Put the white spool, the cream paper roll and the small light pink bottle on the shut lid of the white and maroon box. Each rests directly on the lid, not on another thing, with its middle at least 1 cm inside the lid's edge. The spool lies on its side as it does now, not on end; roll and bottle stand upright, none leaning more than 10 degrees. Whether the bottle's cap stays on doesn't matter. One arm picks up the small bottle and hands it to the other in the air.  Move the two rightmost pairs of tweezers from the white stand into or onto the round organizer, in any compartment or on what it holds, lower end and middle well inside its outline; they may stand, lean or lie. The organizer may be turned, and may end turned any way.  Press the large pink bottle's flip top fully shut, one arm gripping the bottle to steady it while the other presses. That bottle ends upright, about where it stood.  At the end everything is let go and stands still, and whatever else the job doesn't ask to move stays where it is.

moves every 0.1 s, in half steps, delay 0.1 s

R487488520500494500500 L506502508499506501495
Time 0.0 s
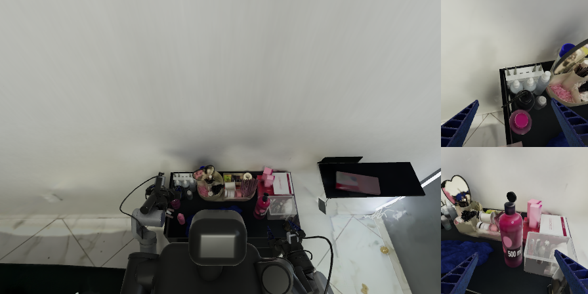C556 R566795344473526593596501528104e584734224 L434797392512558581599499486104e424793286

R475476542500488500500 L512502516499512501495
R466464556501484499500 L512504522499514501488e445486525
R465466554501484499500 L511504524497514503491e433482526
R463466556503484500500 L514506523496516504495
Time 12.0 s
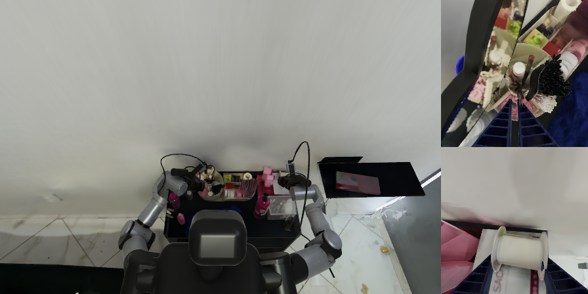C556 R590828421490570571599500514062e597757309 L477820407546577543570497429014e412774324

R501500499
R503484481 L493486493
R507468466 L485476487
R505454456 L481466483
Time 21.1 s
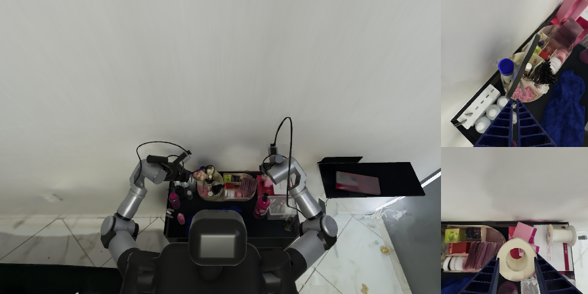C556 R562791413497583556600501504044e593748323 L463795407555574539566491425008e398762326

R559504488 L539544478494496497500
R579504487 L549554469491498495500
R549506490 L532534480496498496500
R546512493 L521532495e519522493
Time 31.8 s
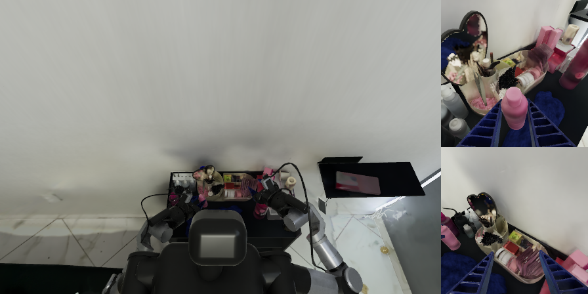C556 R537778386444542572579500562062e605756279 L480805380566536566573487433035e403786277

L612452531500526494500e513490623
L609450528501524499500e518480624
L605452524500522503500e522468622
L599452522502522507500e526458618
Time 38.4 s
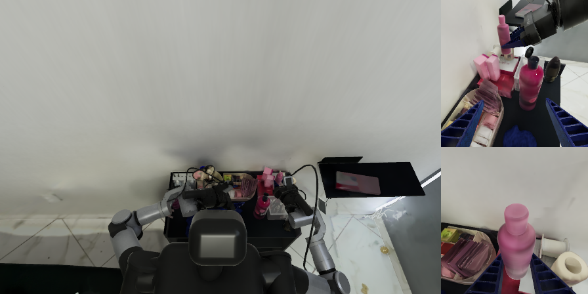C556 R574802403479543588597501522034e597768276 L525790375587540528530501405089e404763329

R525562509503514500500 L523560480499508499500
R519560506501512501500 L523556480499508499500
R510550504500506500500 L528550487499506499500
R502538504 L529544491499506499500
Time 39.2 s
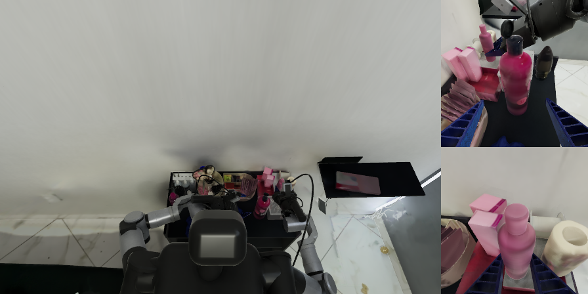C556 R579821404488543590599500513034e590776276 L535807370591537521522500402089e413769329

R499514501 L514510502
R499518501 L516510501
R497512503 L513508501
R497510503 L510506501
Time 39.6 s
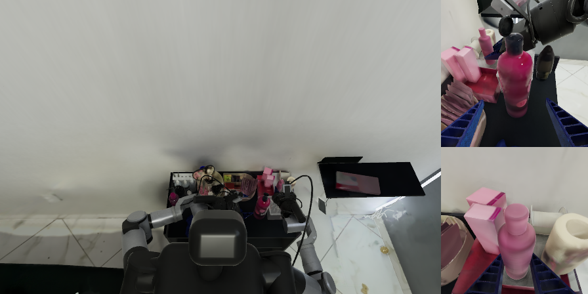C556 R579824404488543590599500513034e589776277 L538809371591537521522500402089e415769330

R499508501 L508508500
R499506501 L508508500499502501500
R499506501 L508506500
R497506503 L507504501
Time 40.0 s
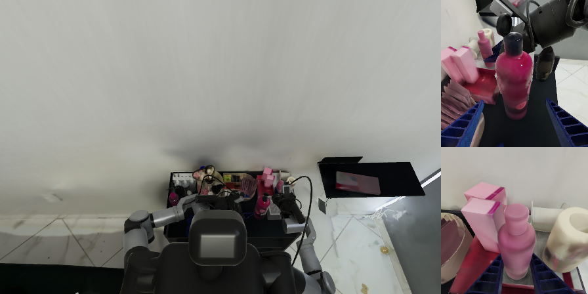C556 R579826404488543590599500513034e589776277 L540810371591538520521500402089e417769330

R499504501 L504506498
L501504499
hold
hold
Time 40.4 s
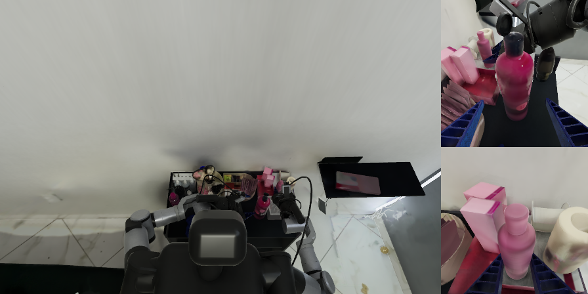C556 R579826404488542590599500513034e589777277 L540810371590538520521500402089e418769331

hold
R499502499500502500514 L520508502
R499500499500502500512 L537514507
R500498500500500500507 L543518509
R504494501 L540520512
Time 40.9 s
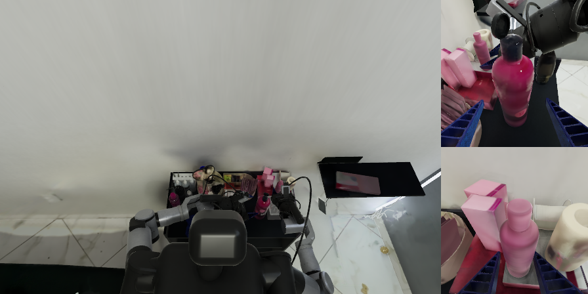C556 R579827404489543590599500512045e588777277 L546812372591538519521500402089e423770332

R503488479 L537520509
R505478456 L534518510
R507468444500498500495 L530516508500500500496
R506458443500494500495 L527514509
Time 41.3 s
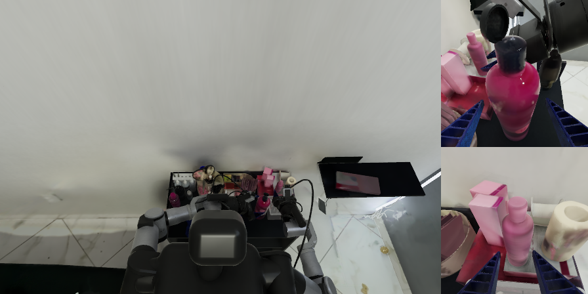C556 R579824398488542590599500513044e590775272 L554815373591537519521500402088e432769333

R502472462 L516510506
R492462479497486497490 L504504504500498500488
R479442484494474497494 L499500501500500500494
R485452489497480497494 L501500499500500500488e499490510
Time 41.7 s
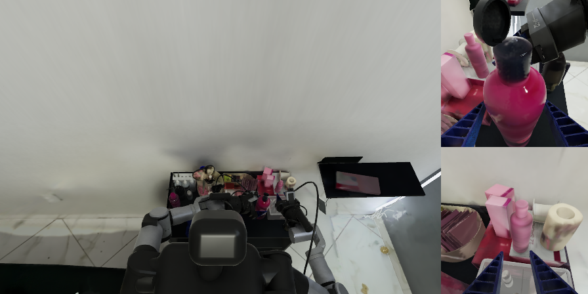C556 R579816391481544588598501521035e598764267 L557817375591537520521500402078e436769334

R480462495494476497490 L500500500500500500488e499488510
R470452503491468498491 L497500500501502501488
R474438514494470489489e547300615 L499500501500500500488
R486474504495484490493 L499500501500498500488
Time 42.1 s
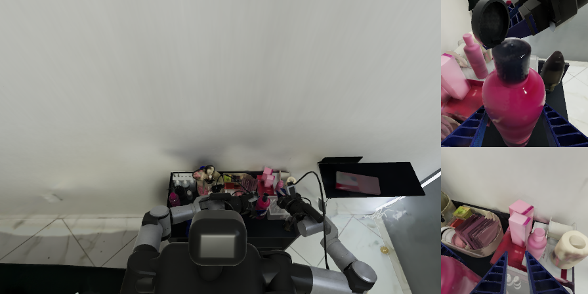C556 R573805392465547581592501539024e612738278 L557816374591537519521500402067e436768335

R490494496498492496500e501464520 L500498500500500500494
R496504496 L500498500500502500494
L500500500500500500494
L500500500500498500504
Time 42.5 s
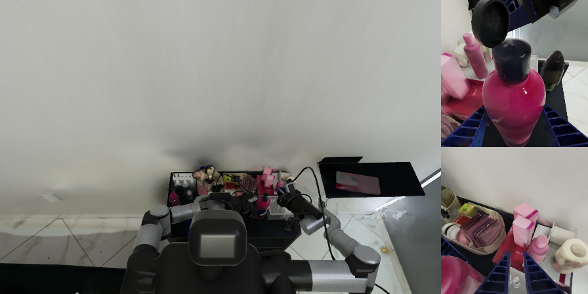C556 R572803392463550578590499544019e613725285 L556816374591537519521500402067e436767335

hold
hold
hold
hold
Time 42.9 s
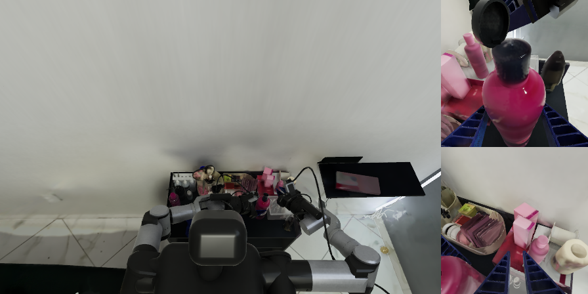C556 R572803392463550578590499544019e613725285 L556816374591537520521500402067e436767335

hold
hold
hold
R490492502499494499494
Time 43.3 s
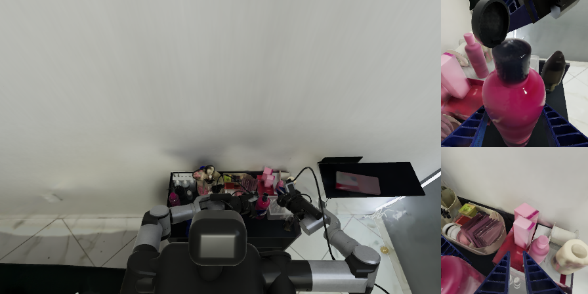C556 R572803392462550578590499544019e613724286 L556816374591538520521500402067e436767335

R493488502499492499494
R496482504497488497490
R490480505497484497492
R493478507498484496494
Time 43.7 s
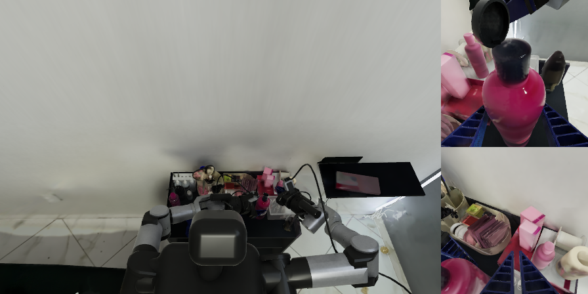C556 R569800392457551575586500550007e612717292 L556816374591538520521500402067e436767335

R492476506498482496495
R486468506496478496500
R483460509497476494500
R481462507500474494500
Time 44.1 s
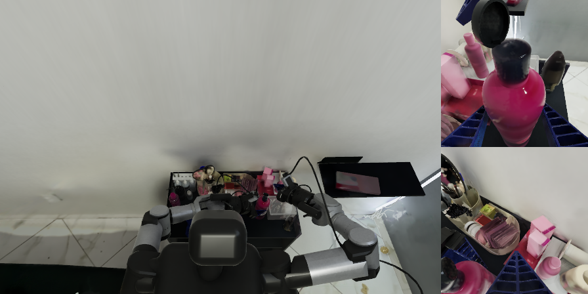C556 R565794393447554566578500563000e610711296 L556816374591538520521500402067e436767335

R479464503498474496500
R477472490496476496504
R477478484497480497500
R482486484499488499500
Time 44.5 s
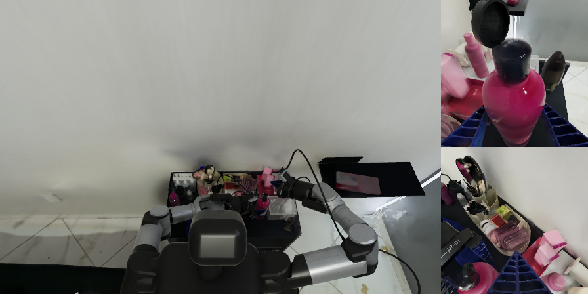C556 R559787392437556554565500576000e609709298 L556816374591538520521500402067e436767335

R492498482
R495504479
R495508479
R498508482
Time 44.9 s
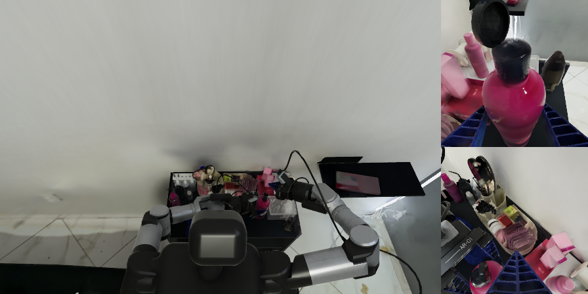C556 R557786388435557551562499579000e609708297 L556816374591538520521500402067e436767335

R498506485
R501506487499500499500
R501506487
R502506489
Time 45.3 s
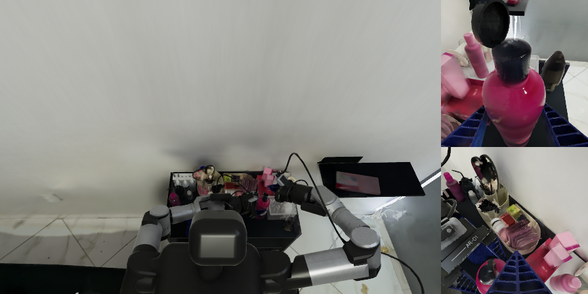C556 R555787386435557551561499579000e610707295 L556816374591538520521500402067e436767335

R499506489
R501506490
R503504494
R504504498
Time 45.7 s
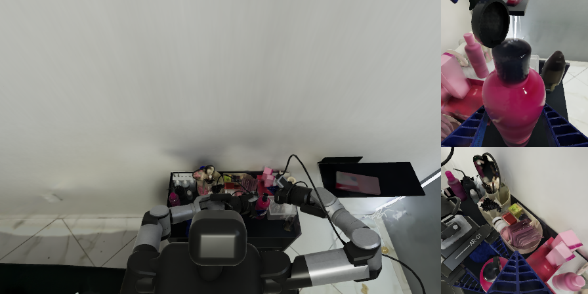C556 R555787384435557551561499579000e610707294 L556816374591538520521500402067e436767335

R504502498
R504502498
R504502498
R504502498
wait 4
R495502485
R490502472
R485504465
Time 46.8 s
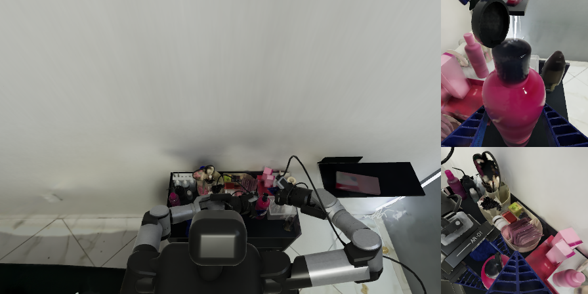C556 R555788382436557551562499579000e610706293 L556816374591538520521500402067e436767335

R486504468
R490504478
R492508485
R494510486
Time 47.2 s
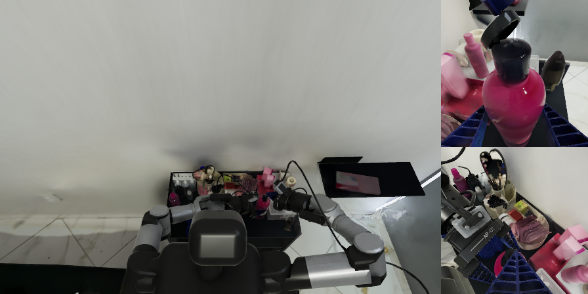C556 R553788377436557551562499579000e610704290 L556816374591538520521500402067e436767335

R492510485
R495506490
R497506494
R498510496
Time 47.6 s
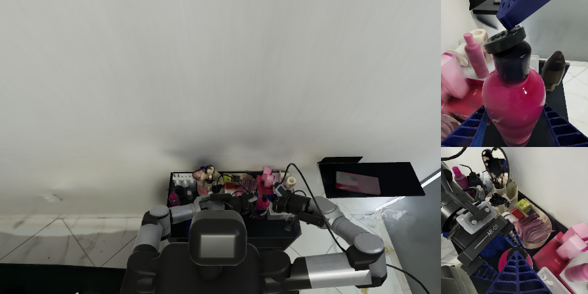C556 R552790375436557551562499579000e610704290 L556816374591538520521500402067e436767335

R498510496
R497508497
R496508499
R497510500
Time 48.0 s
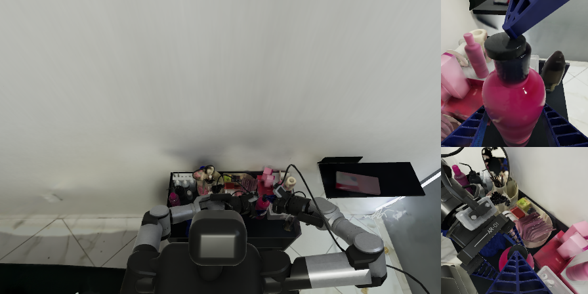C556 R552791375436557551562499579000e610705290 L556816374591538520521500402067e436767335

R499508499
R499506499
R500504497
R500504497
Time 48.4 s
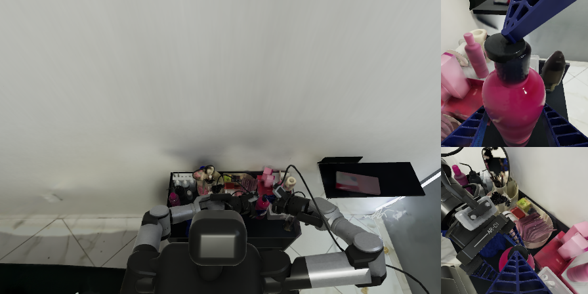C556 R552792375436557551562499579000e610705290 L556816374591538520521500402067e436767335

R500504497
R500504497
R500504497
R501504499
R501504499
R499504499
R499504499
R500504497
R500504497
R501496499 L500500500500500500527
R501488499 L499500501500500500527
